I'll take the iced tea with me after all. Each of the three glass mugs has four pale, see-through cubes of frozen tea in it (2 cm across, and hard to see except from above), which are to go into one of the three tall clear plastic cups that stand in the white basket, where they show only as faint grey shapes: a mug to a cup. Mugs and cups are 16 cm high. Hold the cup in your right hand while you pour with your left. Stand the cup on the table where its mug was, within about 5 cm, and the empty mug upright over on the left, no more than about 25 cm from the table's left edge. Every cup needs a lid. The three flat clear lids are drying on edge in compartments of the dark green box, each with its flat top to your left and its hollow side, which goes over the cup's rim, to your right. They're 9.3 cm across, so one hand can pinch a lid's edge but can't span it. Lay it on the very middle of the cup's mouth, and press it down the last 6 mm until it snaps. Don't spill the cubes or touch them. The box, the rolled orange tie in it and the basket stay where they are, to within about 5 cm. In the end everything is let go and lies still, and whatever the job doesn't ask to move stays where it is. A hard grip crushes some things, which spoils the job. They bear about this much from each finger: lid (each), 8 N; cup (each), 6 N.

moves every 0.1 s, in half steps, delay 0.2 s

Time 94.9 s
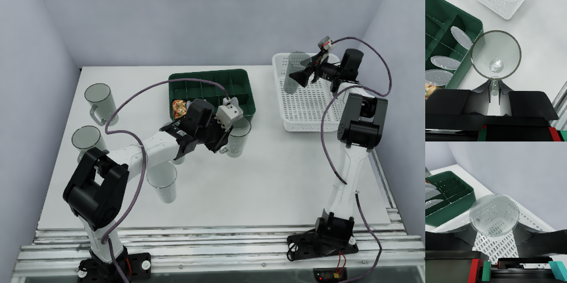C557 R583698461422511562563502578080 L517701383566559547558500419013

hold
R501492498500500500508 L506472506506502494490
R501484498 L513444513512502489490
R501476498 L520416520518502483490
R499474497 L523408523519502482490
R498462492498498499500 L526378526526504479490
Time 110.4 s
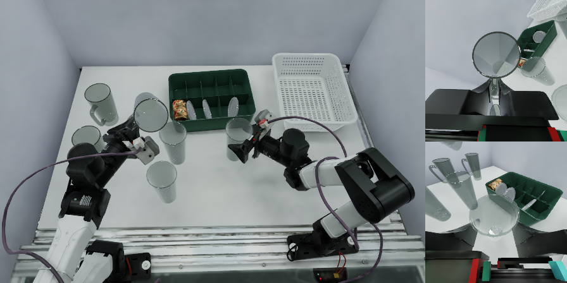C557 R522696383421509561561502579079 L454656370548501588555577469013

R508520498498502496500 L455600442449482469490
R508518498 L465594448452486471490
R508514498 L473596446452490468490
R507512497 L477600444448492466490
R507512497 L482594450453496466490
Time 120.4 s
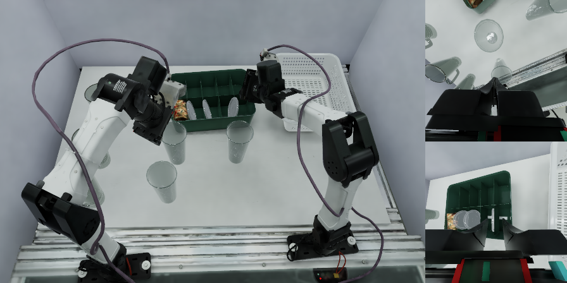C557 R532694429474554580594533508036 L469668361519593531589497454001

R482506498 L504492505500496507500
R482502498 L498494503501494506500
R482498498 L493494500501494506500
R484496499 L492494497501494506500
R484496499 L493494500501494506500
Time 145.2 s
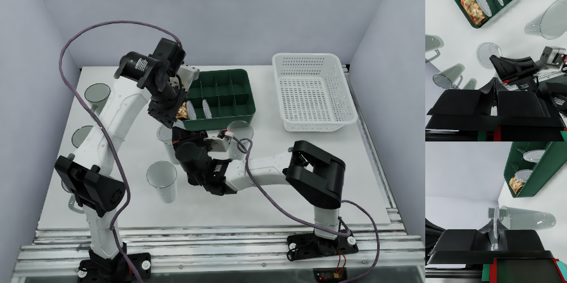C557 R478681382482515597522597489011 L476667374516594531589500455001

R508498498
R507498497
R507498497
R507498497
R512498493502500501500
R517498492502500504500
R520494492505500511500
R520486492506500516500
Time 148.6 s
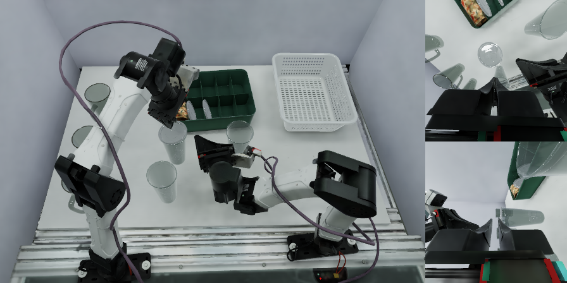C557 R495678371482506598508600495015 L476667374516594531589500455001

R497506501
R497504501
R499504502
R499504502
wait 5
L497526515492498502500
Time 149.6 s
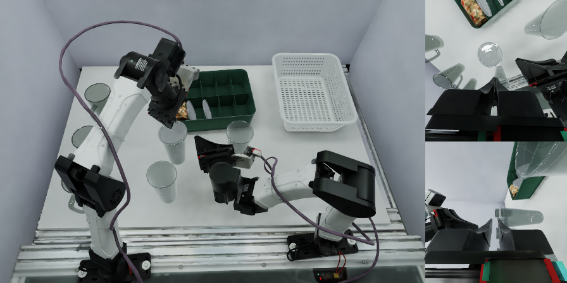C557 R495679371482507598508600495015 L476667374516594531589500455001

L497550529485494505500
L496554531484494506500
L496570538480494508500
L493572541479492510500
L494566546483492508500
L496566553487492506500
L493564536487494506500
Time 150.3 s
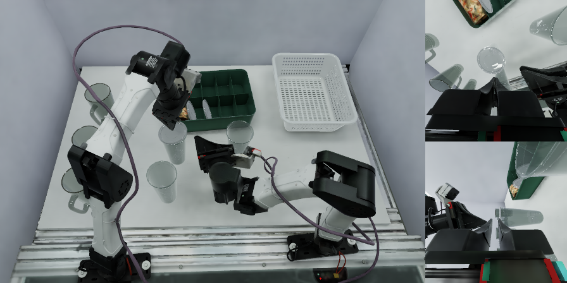C557 R495679371482507598508600495015 L477675379512596524590500457001

L494562524488494504500
L492572509483496508500
L489594498473496511500
L489590495473498511500
L487602491468498512500
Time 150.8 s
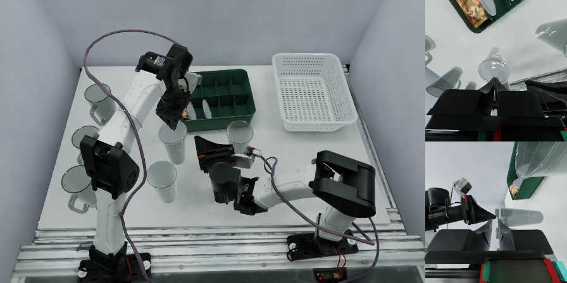C557 R495679371482507598508600495015 L476683383509598520591500459001

L486608488466498516500
L485608486466498516500
L485610486464498515500
L485612486464498515500
L486604488467498514500
L488598492471498512500
L491552499487498506500
L494508506500498500500
L494510506
L494512506
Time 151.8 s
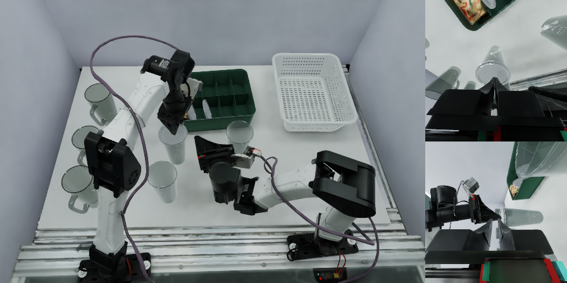C557 R495679371482507598508600495015 L476689382507599515591500459001

L494514506
L494514506
L494514506
L494514506
L494514506
L494514506
L495514504
L496512502
L496514502
L496512502
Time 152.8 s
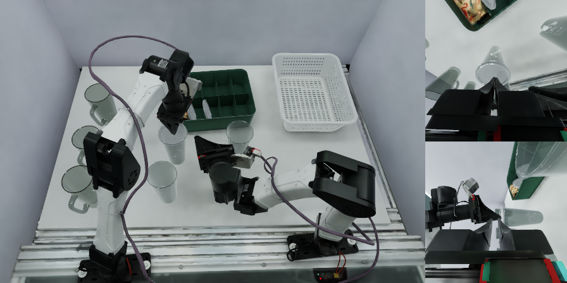C557 R495679371482507598509600495015 L476688383508599515591499459001

R507496500499494494500 L497494508500496500500
R513494502496490488500 L498474511504496498500
R523500498492480476500 L499460523511490495500
R532504499489474466500 L500452529514486493500
R540522498486470455500 L504458534517484489500
R539540492484468449500 L505470539518482488500
R540550486481464445500 L508482553523478484500
R544550484480462444500 L514482569530476479500
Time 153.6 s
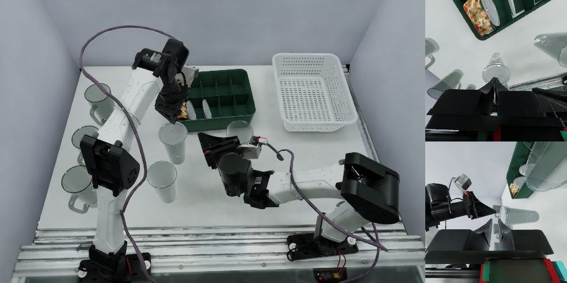C557 R497675371473511596518598494015 L476682388511596525593499463001

R555540486480462444500 L512486580535472475534
R558530485481462445500 L509480585540468471534
R559520486482460447491 L506468593548466467524
R556504487482460450491 L507458598555464464500
R555492489484458451494 L511454600556464465500
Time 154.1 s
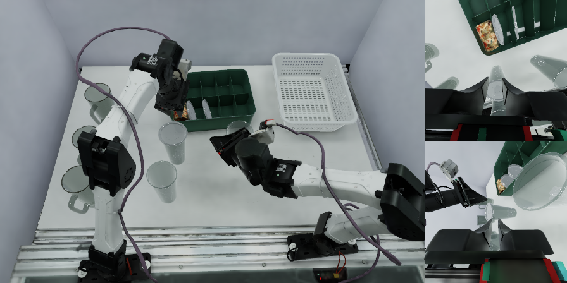C557 R507679370460532586550586491013 L476686400515591538597494478034

R555488486484458451500 L515454601556464465500
R559490484484458451500 L516452599555464467500
R560494482483458453500 L514452595555464467500
R563492481483458453500 L512450587551466469500
R564488482483458453500 L511450581550466471500
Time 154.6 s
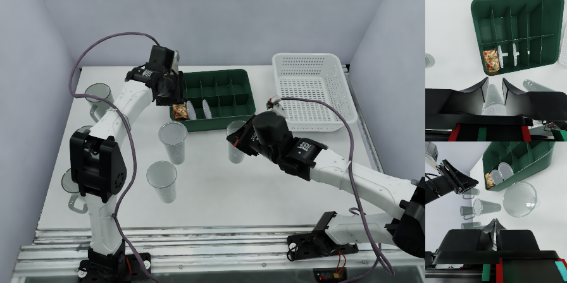C557 R517677371455551573573569497002 L476689414518577561598482495035

R563488484483458453500 L511456567543472475500
R565494485482458450500 L512466551535476480500
R566498483482458450500 L514472533526484486500
R568496485481460452500 L513478523519488489500
R568492485481460452500 L512484515513492492500
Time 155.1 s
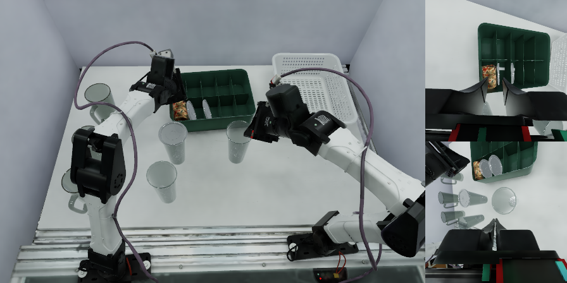C557 R528672372458569559588547509002 L476692424514564576596471507035

R571490487481462452500 L514490507509496494500
R566492486482462455500 L517494504507498497500
R568492485483464457500 L518498502
R565492485483466457500 L518498502504500498500
R559490486485470461500 L521496502
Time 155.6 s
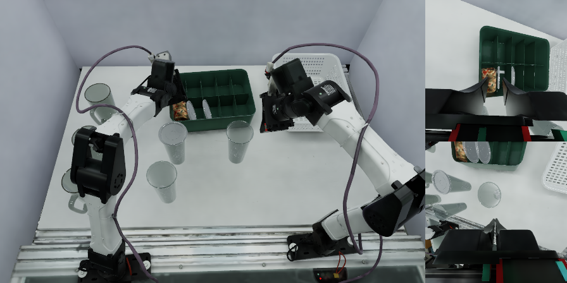C557 R539669373468584544594522526002 L476694426512561578595469510035

R549492487486476470500 L521496502
R548494489489482473500 L519498500501500498500
R546494492491486477500 L520500499
R535494497495490482500 L519498500
R528492504497494486500 L519500500
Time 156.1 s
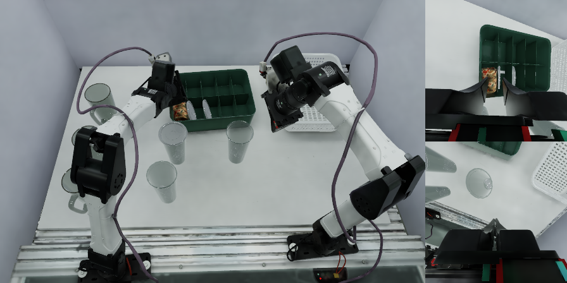C557 R545668372477592533591509540002 L476695426512561578595469510035

R522492510498496489500 L519502500
R519488515501500491500 L519502500
R516490515502502494500 L520504499
R513490513502504494500 L520504499
R512490510 L519504500
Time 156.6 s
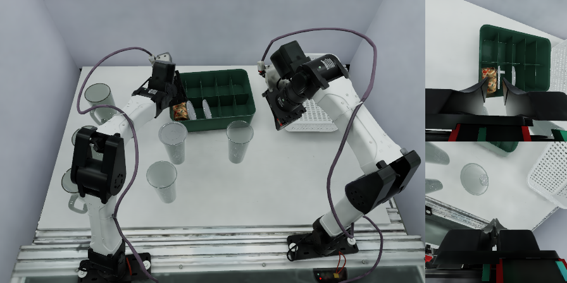C557 R548667372481594529589503546002 L476695426512561578595469510035

R512492508 L518500502
R511496505 L518498502
R512496503 L515500503
R511496505 L511500502
R511496505 L503502502
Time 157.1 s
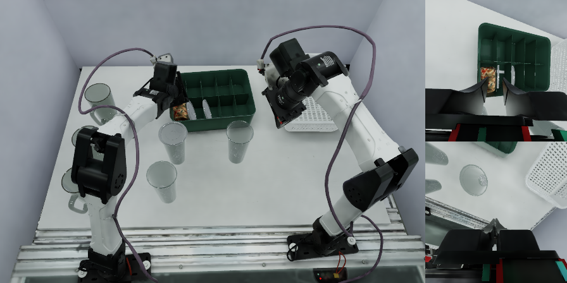C557 R548666373483594530589502546002 L477695425512561578595469510035

R509496504 L498502503
R508498503
R503500502
hold
hold
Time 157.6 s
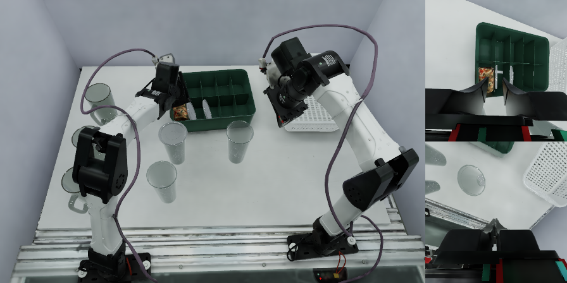C557 R549665374484594530589501545002 L478696425512561578595469509035

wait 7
L509514501
L515528503
L515530503
L519538500499500497500
L521540497
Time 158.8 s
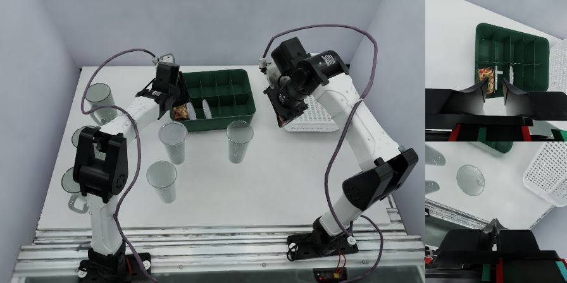C557 R549666374485594530589500545002 L479696426512560579594469509035

L518534495
L518534495
L514532493
L513530492
L514532490
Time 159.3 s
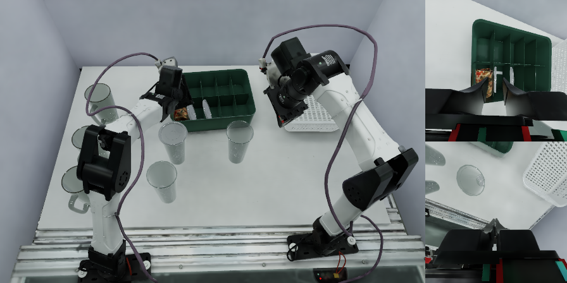C557 R549666374485594530589500545002 L481700427513560579594467509035

L512532489
L512534489
L512534486
L510532485
L507532486493500503500
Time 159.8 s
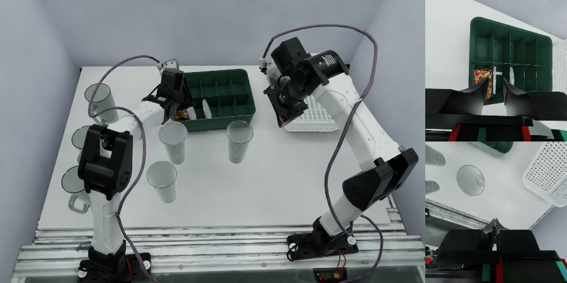C557 R549666374485594530589500545002 L481702427513559580594467509035

L507530486492502502500
L505530484492502502500
L507530486492502502500
L507530486492502502500
L505528484492502502500
L504526486493500503500
L502524487493500503500
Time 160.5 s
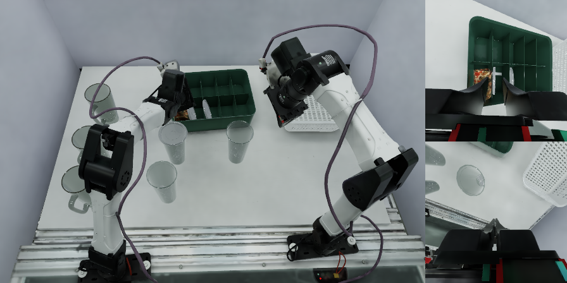C557 R549666374485594530589500545002 L482703427513558580594467509035

L499522487493500503500
L498520489493500503500
L495518489493500503500
L494516491493500503500
L496514492493500503500
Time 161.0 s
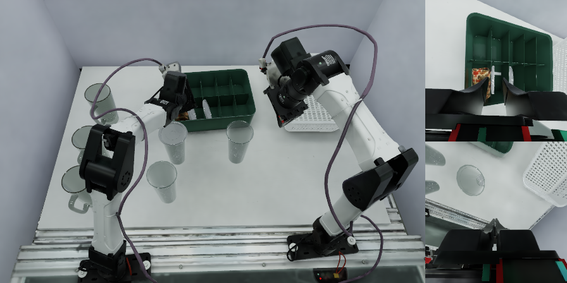C557 R549666374485594530589500545002 L483704427513558580594466509035

L496514492493500503500
L496512492494500501500
L496512492
L494512494
L496510495
L496510495
L496508495
L497506498
L499504497497500505485
L502502497496500509485
L504500498496500517489
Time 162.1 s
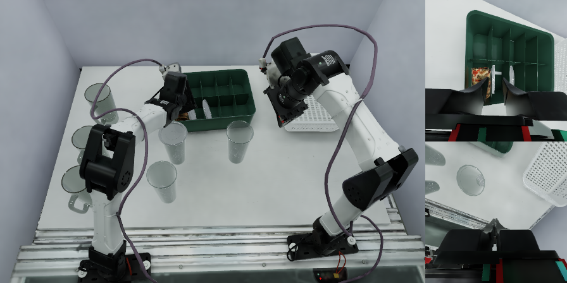C557 R549666374485594530590500545002 L483705426513559579594467509033

L507492500497498522500
L511476512505498525500
L506454528513496528500
L510448533517498525500
L512444537519498522500
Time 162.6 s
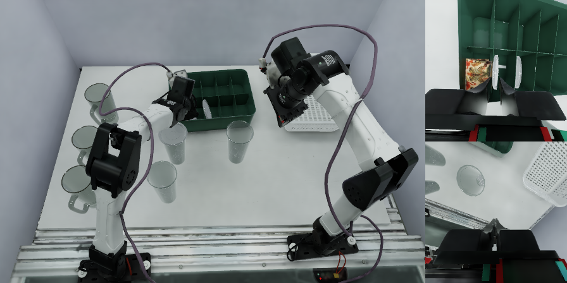C557 R549666374484594530590500545002 L485713421507569572597478511020

L514438538522500514500
L517434540523500505500
L517432540524500499500
L517432540524500497500
L517432540525500495500
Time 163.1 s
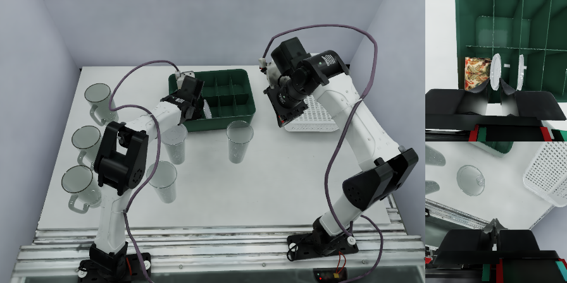C557 R549666374484594530590500545002 L485714421498571570599492511020

L517432540525500495500
L517432540525500495500
L517430540525500495500
L517432540523500494500
L515438536522500493500
L515448529520500492500
L515460522515502491500
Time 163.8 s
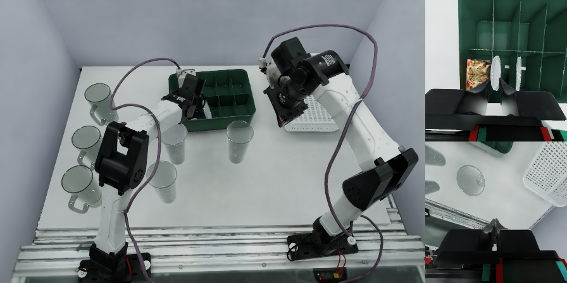C557 R549666374484594530590500545002 L485712423497570572599493511020

L514464519514502490500
L515466517513502492500
L515468514511502490500
L513470513510502492500
L512474510510502492500
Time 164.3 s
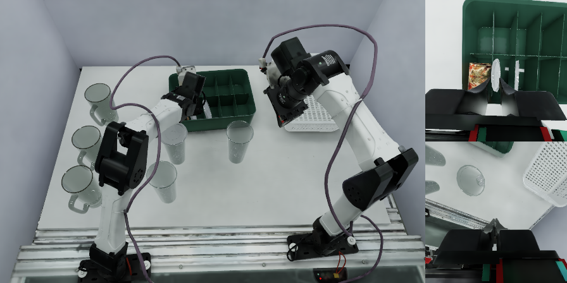C557 R549666374484594530590500545002 L485710424496567574599493511020

L511476509507502493500
L502488497
L490504486493498503500
L485518483489498505500
L485524483488498507500
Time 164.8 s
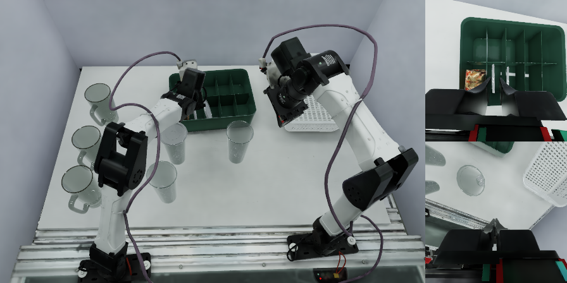C557 R549666374484594530590500545002 L489704428502560580599486508020

L487526484488498507500
L487522487489498505500
L489518491493498503500
L493512496
L496508499
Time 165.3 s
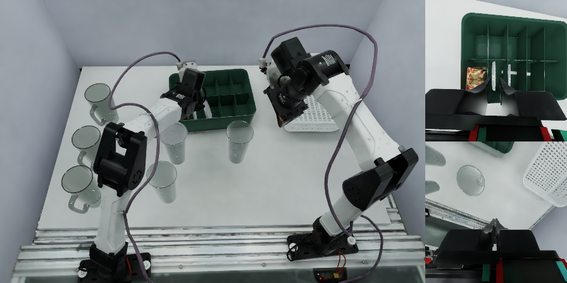C557 R549666374484594530590500545002 L488705426501563578599488509020

L496508499
L494506501
L494506501
L497508501
L498510499
L498512499
L497514501
L499512502
L498508503
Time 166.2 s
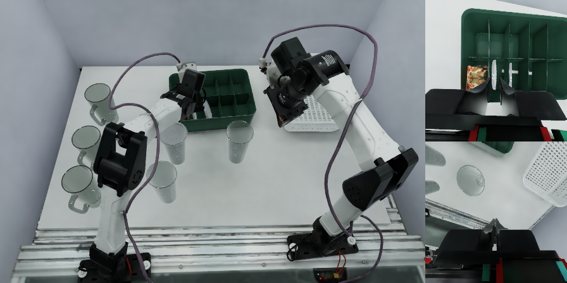C557 R549666374484594530590500545002 L487706425500564576599489509020

L501508503
L499506504
L501506503
L499506504
L499506502
L501504503
L500504500
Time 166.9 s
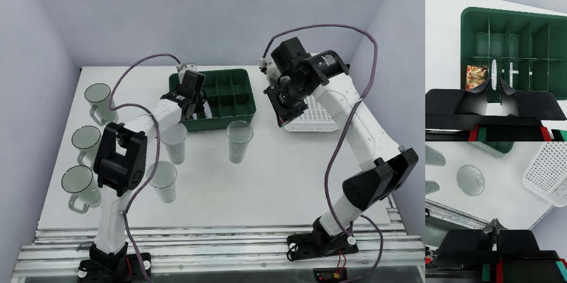C557 R549666374484594530590500545002 L487707425500564577599488509020

L500504500
L498506499
L498506499
L498506499
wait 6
L500502500499500502487
L500504500499500502487
L500502500499500502491
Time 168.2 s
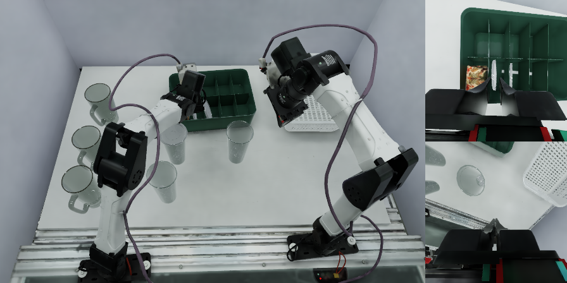C557 R549666374484594530590500545002 L487707426500564577599488509020

hold
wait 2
L500484500
L500464500499500502507
L497436498
L495408497498500503500
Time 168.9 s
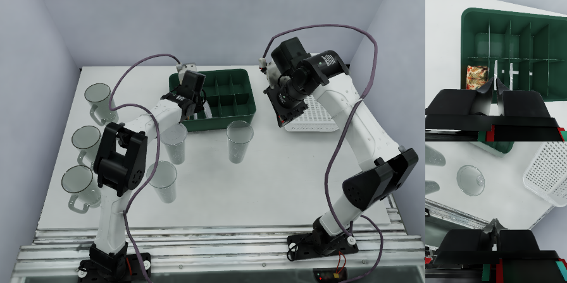C557 R549666374484594530590500545002 L487707426500564577599489510006

L494418494
L498410496507506507500
L499408494514512512500
L498414496516512513500
L509398494527520513500
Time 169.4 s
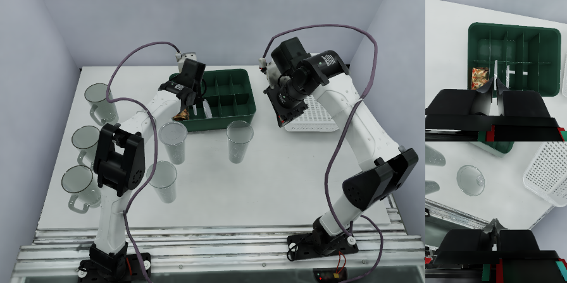C557 R549666374484594530590500545002 L487697427499564577599490510006

R501500498 L519384489539526516500
R498500499500496500500 L528386475546534521500
R494498498500494500500 L534398467548536522500
R487496498498488499500 L534412463548538525500
R478494500498484499500 L531422463548538525500
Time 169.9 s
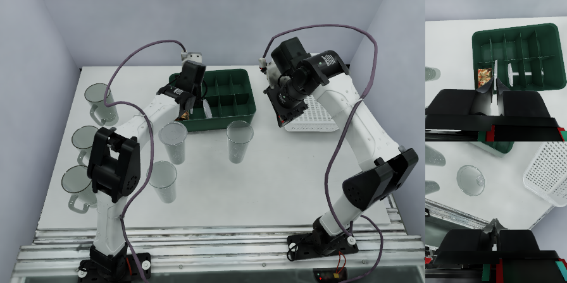C557 R549666374484594530590500545002 L487691423501557582600503497006

R468494498497478498500 L529424459550538526500
R459502493493472496500 L531418456553538525500
R455504485492468497500 L534412453556538525500
R455504480492466497500 L536410449556538525500
R460502476492468497500 L536414445554538523500
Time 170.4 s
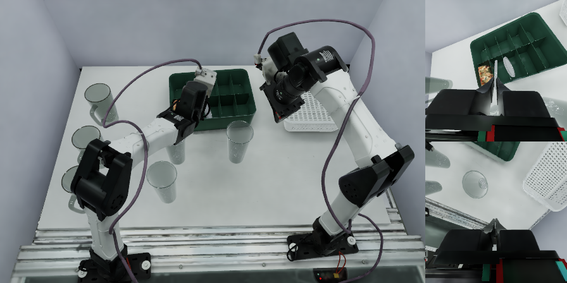C557 R546663376482593532586500550002 L491690413511543590594524477006

R459502475493470496500 L536418442554538523500
R459504478495474497500 L535420439554538523500
R459508483494480498500 L536422438552538522500
R464510489494486498500 L540422435552538522500
R466510494496492499500 L543424435552540522500
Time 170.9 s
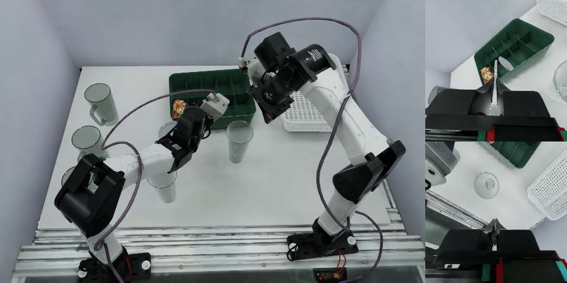C557 R539662374478593529578499562002 L495687401524527593581548465006

R467512492496496499500 L547426433551540524500
R468512494 L545430431550538523500
R469512496497502501500 L548432431550536523500
R471512500 L549436429548536525500
R472512499500504500500 L551440430550536526500
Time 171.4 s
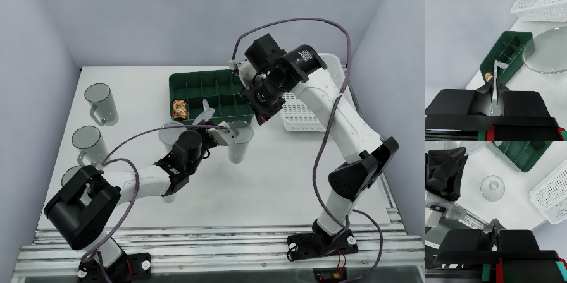C557 R534663373477593527576500565002 L501684389540514591561570463006

R474512500500504500500 L551442430549534527500
R475512498 L554446433549532527500
R479516496 L556446434548532529500
R482518495498500496500 L561452437546530528500
R486520493496498495500 L561464440544528531500
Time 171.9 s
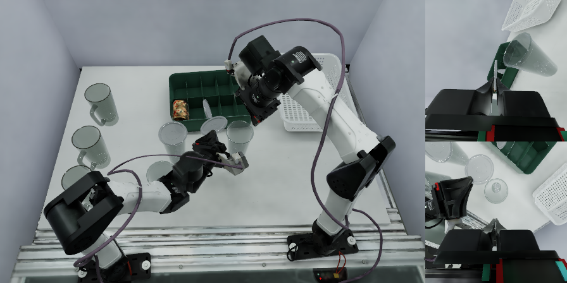C557 R530663373476593528578501563002 L509682377554506584538588470006

R490520493496498495500 L561474447541526532500
R492520495496498495500 L560490453537524534500
R493520496496498495500 L544492466528518523500
R493520496496498495500 L542492473522516517500
R493520496494498494500 L541486474519514510500
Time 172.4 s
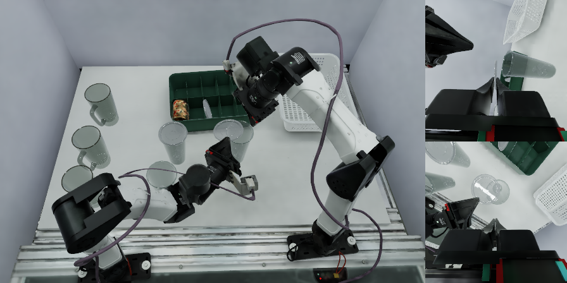C557 R529663373475593528578502563002 L519680369564502577514598486006

R493518496496498495500 L543486475518514509500
R497516498496500495500 L544484476516514505500
R501510498 L538474482515512503500
L539468485514510497500
L536466485514510497500
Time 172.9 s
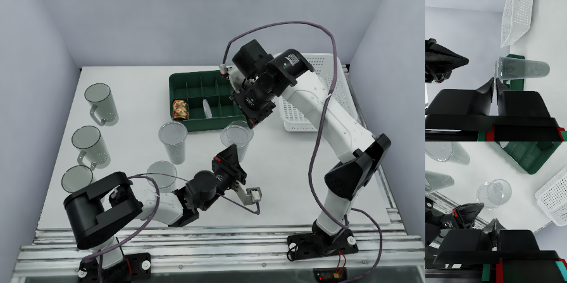C557 R528665372477594526577501564002 L523685366568506573501600491006

L536468485512510496500
L534472484511510498500
L529468488511510495500
L527466489509508494500
L520466492508508491500
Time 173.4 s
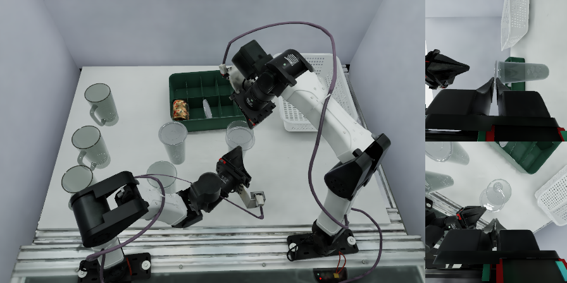C557 R528665372477594526577501563002 L527686364569506572496600495006

L520466492508506491500
L520468492507508490500
L518468490505506492500
L516470494505506492500
L512478493504506493500
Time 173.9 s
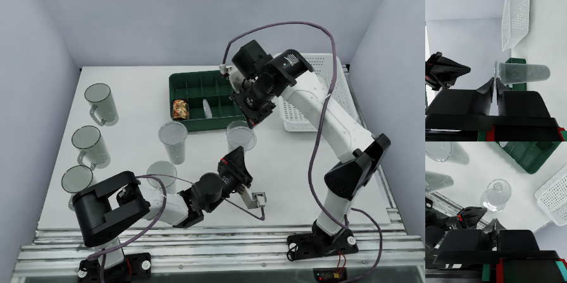C557 R528665372477594526577501563002 L528685364570505571496600497006

L505486496503504495500
L502494497
hold
hold
hold
